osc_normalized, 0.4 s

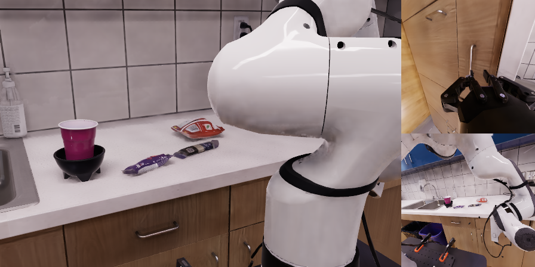R 454 -436 104, 85 1 -53, 53 5 85, 35. Camera -309 310 568, 85 -44 -29, -46 -89 0

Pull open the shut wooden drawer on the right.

[-0.009, 0.003, -0.006, 0.001, -0.001, -0.012, 0.18]
